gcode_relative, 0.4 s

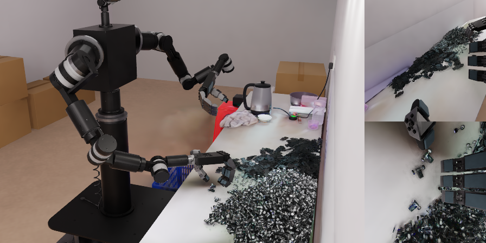R 528 -130 36, 7 -11 -99, -100 4 -8, 44, tips -111 -63 132, -109 -112 133, -86 -133 134, -63 -151 126. L 421 437 234, 94 0 -35, 1 -100 3, 114, tips -112 41 144, -161 175 130, -136 197 130, -109 215 121. Camera 932 -1682 907, -32 88 -34, 94 34 0

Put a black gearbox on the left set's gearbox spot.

T1 G91 G1 X0.7 Y-0.3 Z-3.3 A0.0 B0.0 C-0.1 S43.1
